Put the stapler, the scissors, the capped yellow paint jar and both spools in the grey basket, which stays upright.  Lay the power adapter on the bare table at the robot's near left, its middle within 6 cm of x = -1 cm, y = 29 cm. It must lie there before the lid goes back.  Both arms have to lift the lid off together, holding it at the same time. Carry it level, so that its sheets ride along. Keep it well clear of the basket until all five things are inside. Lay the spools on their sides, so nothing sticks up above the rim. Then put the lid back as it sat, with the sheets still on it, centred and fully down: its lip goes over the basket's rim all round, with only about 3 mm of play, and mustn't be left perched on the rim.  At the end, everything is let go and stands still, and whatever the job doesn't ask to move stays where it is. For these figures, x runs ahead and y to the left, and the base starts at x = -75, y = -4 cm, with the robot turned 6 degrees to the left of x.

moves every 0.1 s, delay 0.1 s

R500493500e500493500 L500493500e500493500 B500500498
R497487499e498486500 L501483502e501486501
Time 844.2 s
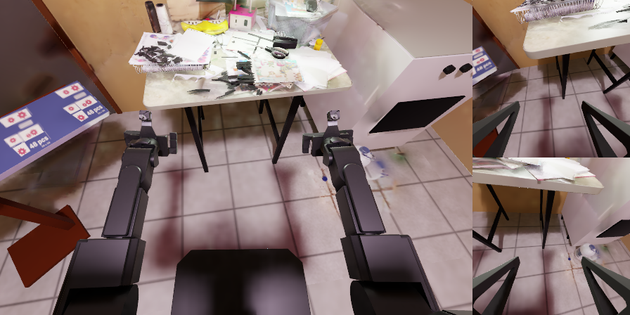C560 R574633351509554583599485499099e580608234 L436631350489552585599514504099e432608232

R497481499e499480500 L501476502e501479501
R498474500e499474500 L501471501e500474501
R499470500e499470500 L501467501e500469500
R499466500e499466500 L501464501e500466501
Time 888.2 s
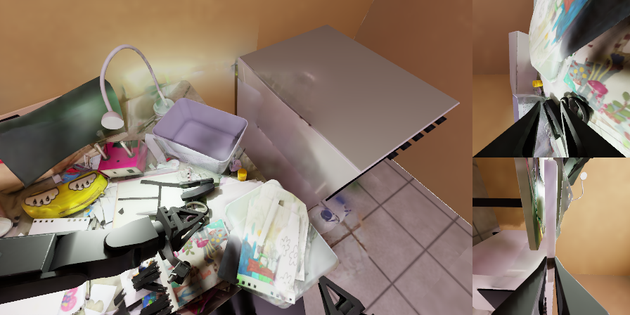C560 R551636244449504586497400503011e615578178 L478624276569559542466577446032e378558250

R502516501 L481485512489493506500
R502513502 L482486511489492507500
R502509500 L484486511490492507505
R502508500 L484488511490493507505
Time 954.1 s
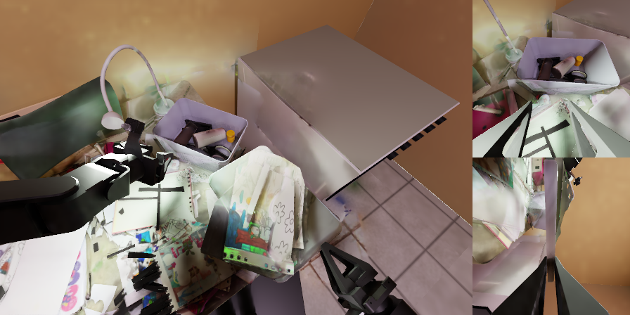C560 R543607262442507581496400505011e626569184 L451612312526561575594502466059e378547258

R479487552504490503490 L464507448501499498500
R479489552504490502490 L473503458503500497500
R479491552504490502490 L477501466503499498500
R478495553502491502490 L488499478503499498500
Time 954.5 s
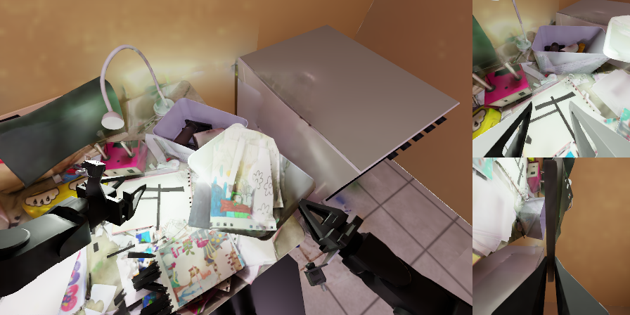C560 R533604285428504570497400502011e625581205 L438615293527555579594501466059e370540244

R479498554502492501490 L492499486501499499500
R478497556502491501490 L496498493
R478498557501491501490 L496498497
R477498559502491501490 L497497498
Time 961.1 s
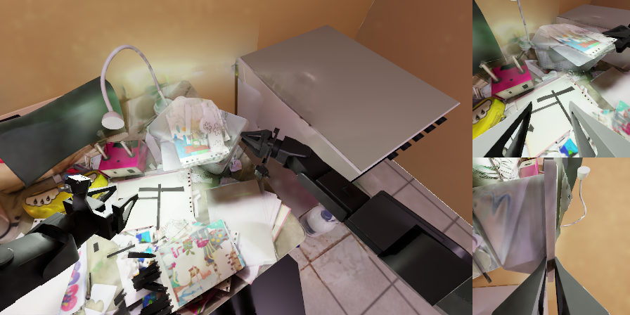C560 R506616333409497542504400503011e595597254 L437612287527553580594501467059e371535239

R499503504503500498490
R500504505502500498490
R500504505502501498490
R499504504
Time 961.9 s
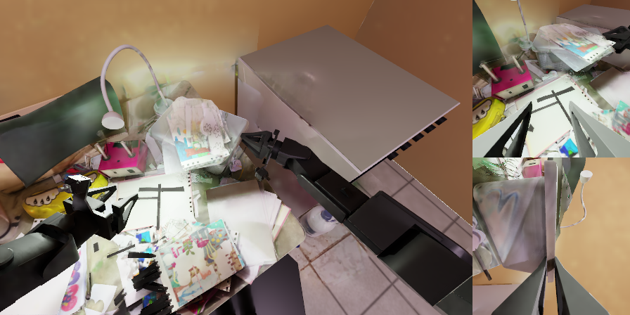C560 R506617333409497542503400499011e595597254 L437612287527553580594501467059e371535239

R500502503
R501502502
R501502501
R501502502
R501502501
R501502500
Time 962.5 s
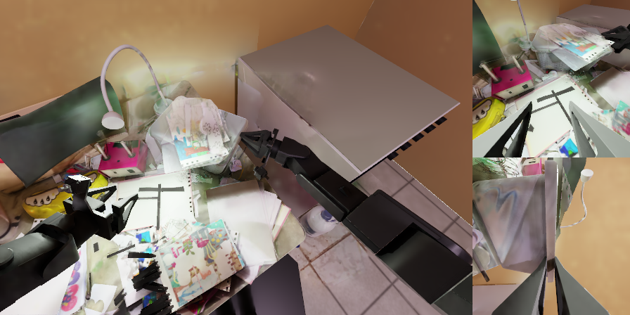C560 R506617334409497542502400498011e595597255 L437612287527553580594501467059e371535239

R501502500
R501502500
R501502500500500500521
R501502500500500500521
R501501500499500500517
R499494499
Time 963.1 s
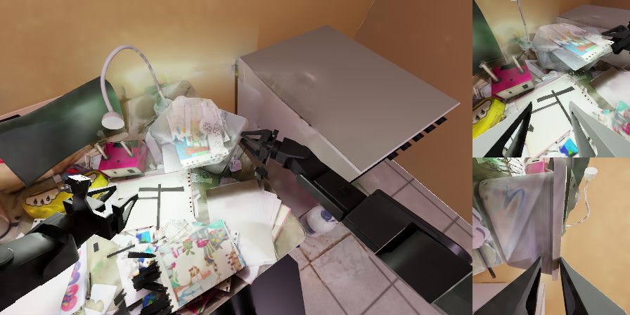C560 R507619334409499542501400500029e595597255 L437612287527553580594501467059e371535239

R499493499
R499495499
R499495499
R504495496
R511495494
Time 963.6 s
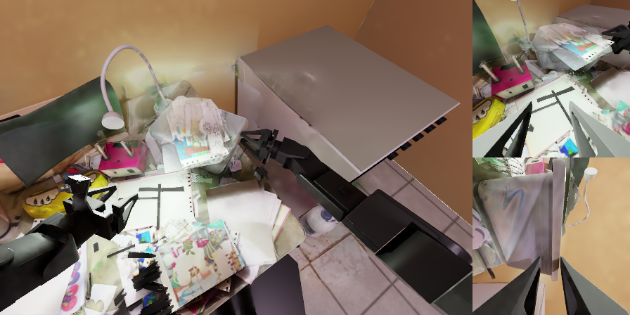C560 R506618334409498542501400499030e596597254 L437612287527553580594501467059e371535239

R521493492500500500505
R528496488500500499505
R536492483500500500511
R540486482500501501509
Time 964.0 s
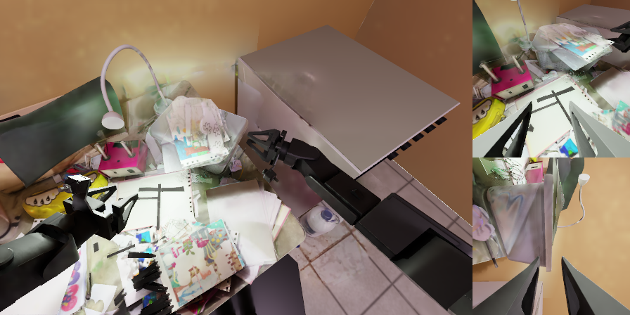C560 R513616330409498541501400499036e601595251 L437612287527553580594501467059e371535239

R537486483500501500510
R531488485500500500506
R518491490500500500505
R512495494
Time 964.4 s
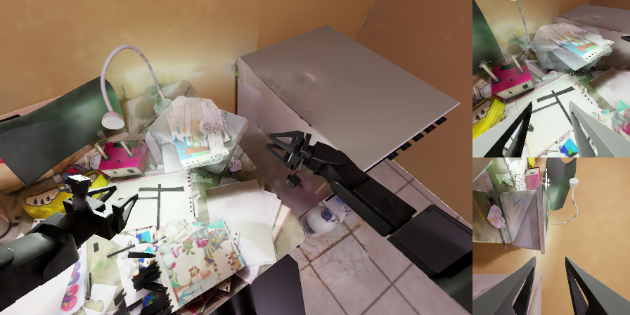C560 R526611325409499541501400499047e612591245 L437612287527553580594501467059e371535239

R506497496
R504499498
R504500499
R504500499
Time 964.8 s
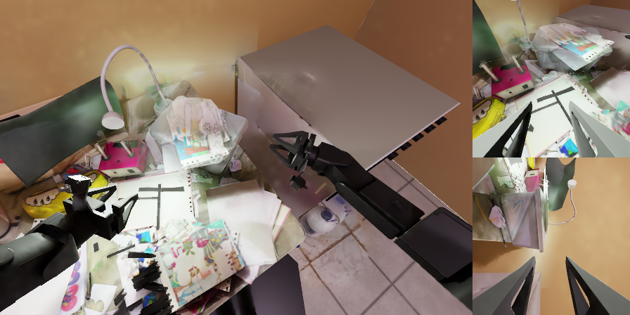C560 R527610324409498541501400499048e614590243 L437612287527553580594501467059e371535239

R504501500
R504501500
R503501500
R502501500
hold
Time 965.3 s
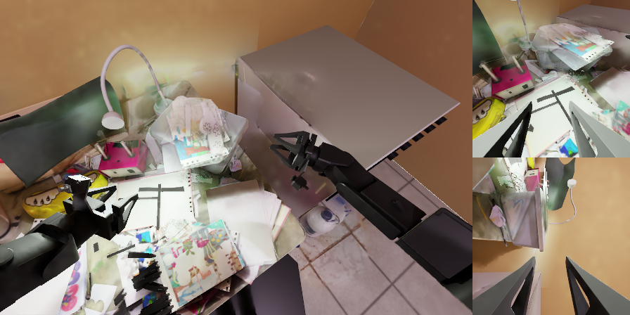C560 R528610324409498541501400499048e614590243 L437612287527553580594501467059e371535239

hold
hold
hold
hold
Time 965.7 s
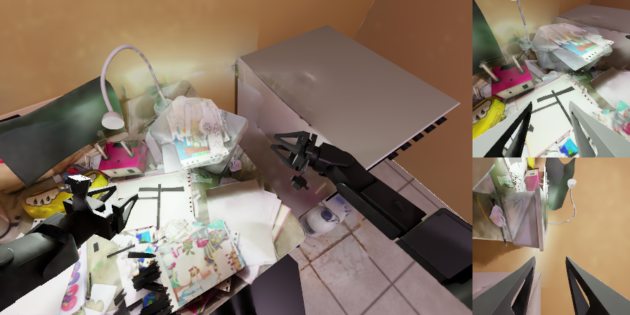C560 R528610324409498541501400499048e614590243 L437612287527553580594501467059e371535239

hold
hold
hold
hold
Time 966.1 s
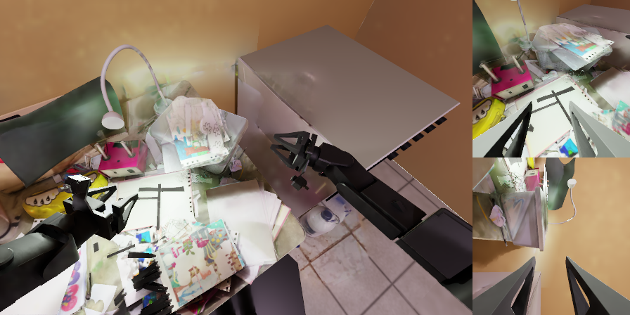C560 R528610324409498541501400499048e614590243 L437612287527553580594501467059e371535239

hold
hold
hold
hold
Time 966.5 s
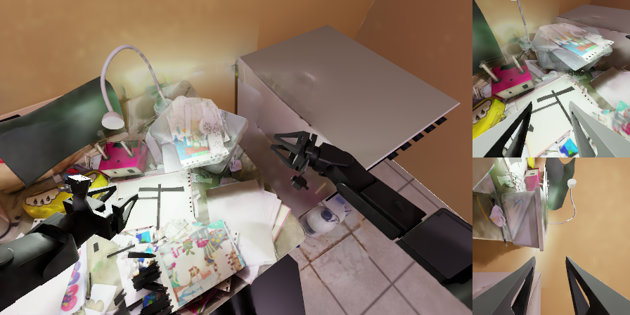C560 R528610324409498541501400499048e614590243 L437612287527553580594501467059e371535239

done
